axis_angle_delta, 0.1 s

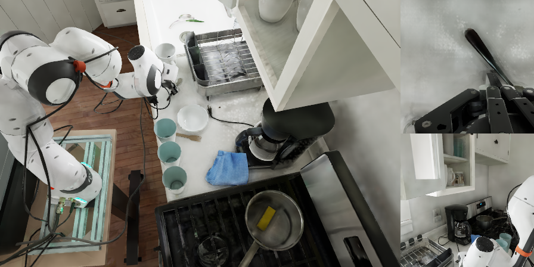R 407 415 14, 36 18 -92, -42 91 2, 0. Camera 457 -324 1017, 4 45 -89, 100 -7 1

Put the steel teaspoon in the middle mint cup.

position: -2.0 -1.3 0.3; rotation: -0.71 0.40 0.58 2.6
